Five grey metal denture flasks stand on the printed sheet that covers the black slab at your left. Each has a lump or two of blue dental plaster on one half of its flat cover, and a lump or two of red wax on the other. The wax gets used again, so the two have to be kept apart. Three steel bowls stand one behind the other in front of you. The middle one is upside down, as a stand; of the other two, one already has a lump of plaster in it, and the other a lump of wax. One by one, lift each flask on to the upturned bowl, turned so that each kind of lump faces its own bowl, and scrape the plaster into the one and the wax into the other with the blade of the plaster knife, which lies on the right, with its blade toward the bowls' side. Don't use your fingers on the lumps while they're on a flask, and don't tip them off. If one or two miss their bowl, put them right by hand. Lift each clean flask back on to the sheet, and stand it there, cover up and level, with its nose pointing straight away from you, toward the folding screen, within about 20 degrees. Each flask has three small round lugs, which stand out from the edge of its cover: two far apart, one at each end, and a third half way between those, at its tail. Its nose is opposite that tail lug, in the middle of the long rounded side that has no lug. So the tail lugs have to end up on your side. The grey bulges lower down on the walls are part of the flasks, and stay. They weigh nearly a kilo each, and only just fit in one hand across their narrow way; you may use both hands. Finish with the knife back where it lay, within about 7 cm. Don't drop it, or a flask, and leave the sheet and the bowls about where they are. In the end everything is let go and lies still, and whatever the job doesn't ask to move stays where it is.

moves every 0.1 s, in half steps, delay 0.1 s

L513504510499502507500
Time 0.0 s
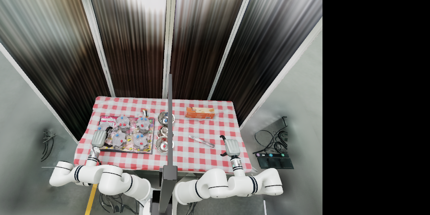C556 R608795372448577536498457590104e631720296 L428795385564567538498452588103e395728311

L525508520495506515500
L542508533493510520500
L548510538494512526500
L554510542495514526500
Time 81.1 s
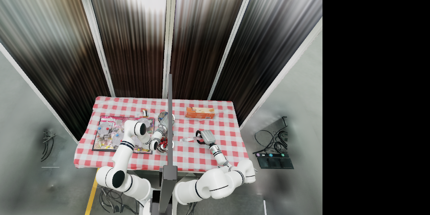C556 R575820396427567512481462591024e617746314 L520814413502600503561496579097e477715360

hold
L501500502500500500468
L501498502500500500468
L500500500500500500480
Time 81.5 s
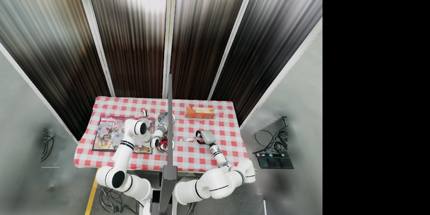C556 R575820396427567512481462591024e617746314 L520814413500600500561500579093e478713360

L500500500500500500480
L500500500500500500480
L502496506
L504492509
L503476507
L500460506
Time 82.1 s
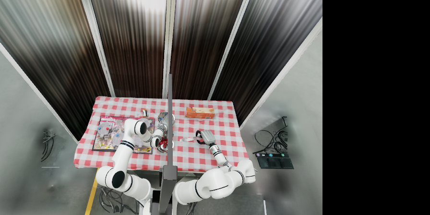C556 R575820396427567512481462591024e617746314 L520814413500600498561502579093e478712360

L505464511
L505476517507498497490
L504486514
L503486512
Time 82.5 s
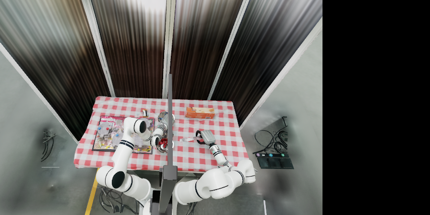C556 R575820396427567512481462591024e617746314 L520811413499600497561502579093e478708360

L503486512
L504486514
L503488512
L503492507
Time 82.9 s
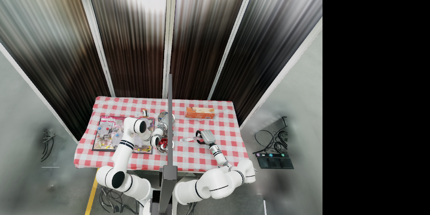C556 R575820396427567512481462591024e617746314 L520810414500600499561501580093e478708360

L502496504
hold
hold
L497484499
L494468496
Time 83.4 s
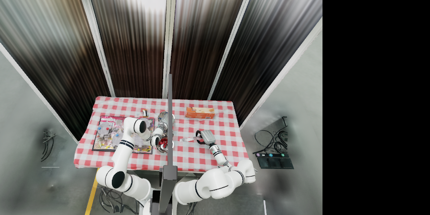C556 R575820396427567512481462591024e617746314 L520809414500600499561500579093e477707360

L470462501500490500490
L448466506501480502490
L432482513501476502490
L430496514500476500490
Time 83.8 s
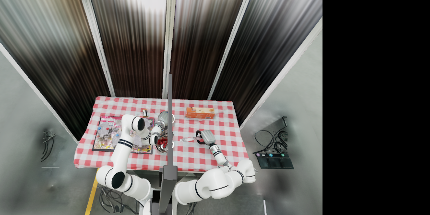C556 R575820396427567512481462591024e617746314 L515803414500600500555500583093e476701360

L424504514498474501490
L423504512498472501490
L426502514500474500490
L426502514500474500490
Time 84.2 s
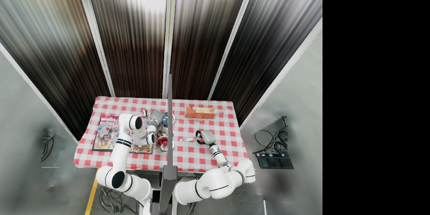C556 R575820396427567512481462591024e617746314 L500802418501600500538500593093e473700361

L423502512498474501490
L424502514499474503490
L424502514501472502490
L424502514500474500490
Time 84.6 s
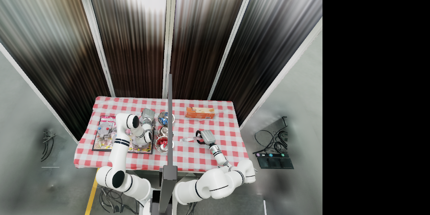C556 R575820396427567512481462591024e617746314 L485802421500600500520500598093e469700362

L424502514500474500490
L424502514498474501490
L426504514498474501490
L424504514498474501490
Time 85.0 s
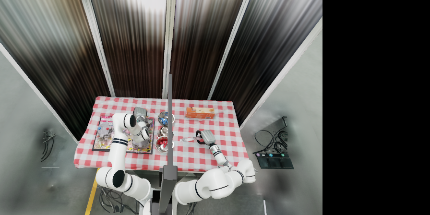C556 R575820396427567512481462591024e617746314 L471802424501600500502500600093e465700362

L425504512498474501490
L425504512498474501490e469508504
L425504512500474500490e469510504
L427504511500474500490
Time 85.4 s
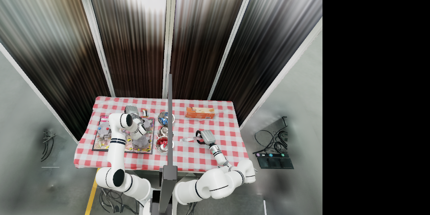C556 R575820396427567512481462591024e617746314 L456802427500600500484500599093e461701363

L431514511498476501490
L431524511499476498490
L450548505497482499490
L470562500496490502490
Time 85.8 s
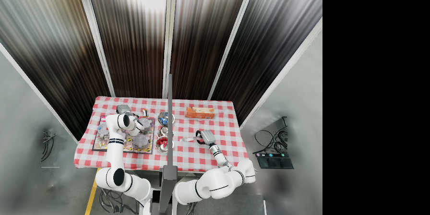C556 R575820396427567512481462591024e617746314 L444803430501600501468499595093e457704364

L489550494
L493542494
L495538498
L498540496
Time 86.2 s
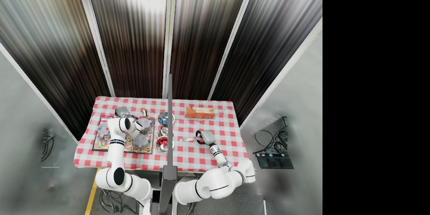C556 R575820396427567512481462591024e617746314 L440813431500600500464500593093e457714364

L500536494
L498522496
L497518497
L497518497
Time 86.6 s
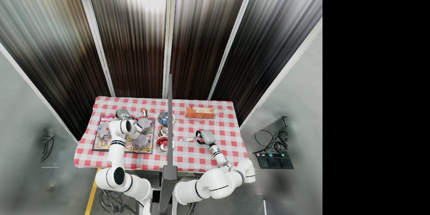C556 R575820396427567512481462591024e617746314 L440818431500600500464500593093e458719364

L498520496
L500518496
L498518496
L497520497
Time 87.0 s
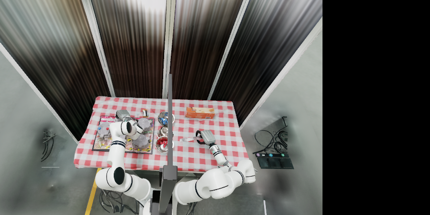C556 R575820396427567512481462591024e617746314 L440821431501600500464500593093e458722363

L498514496
L498508496
L498504496500500500515
L498504496500500500515
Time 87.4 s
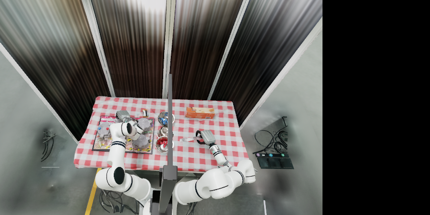C556 R575820396427567512481462591024e617746314 L440822431501600500464500593093e458723363

L497504497498500501510
L501510493
L503510492
L501508493
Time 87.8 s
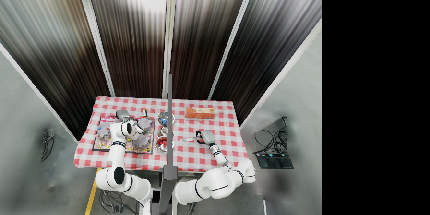C556 R575820396427567512481462591024e617746314 L439822431500600501463499593096e458723363

L501508493
L502506495
L501504497
hold
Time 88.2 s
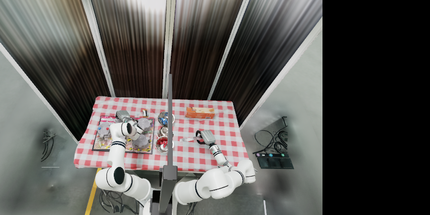C556 R575820396427567512481462591024e617746314 L439822431500600500463500593096e458723363

hold
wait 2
L500484500
L500470500
L500448504
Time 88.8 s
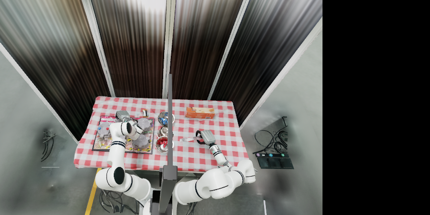C556 R575820396427567512481462591024e617746314 L439821430500600499464501593097e458721363

L500434504
L499434487507494497500
L498442468510490494500
L496468448513486490500
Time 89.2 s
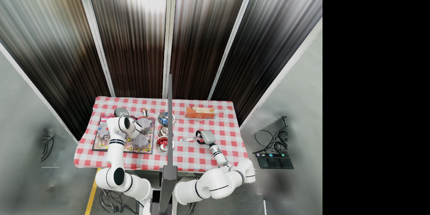C556 R575820396427567512481462591024e617746314 L439810428502600502461499592097e457711364

L494484440517482489500
L492498430516482491500
L490498428518480491500
L492500428518482491500e489530500
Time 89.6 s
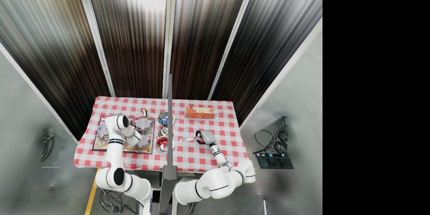C556 R575820396427567512481462591024e617746314 L438807415510598515448492585097e456709364

L492500430517482493500e489538500
L496500458509490496500
L498502464508492499500
L497502462514490496500
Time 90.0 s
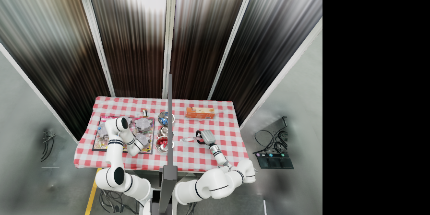C556 R575820396427567512481462591024e617746314 L437807403513596526439487578097e454715364

L497510456509490496500
L497506471506494498500
L498504479506496498500
L499506481506496498500
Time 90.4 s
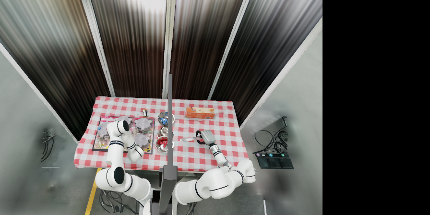C556 R575820396427567512481462591024e617746314 L436809397514593534434484573097e455721363

L499508483504496500500
L500506485504496500500
L499504487
L499504487504496498500
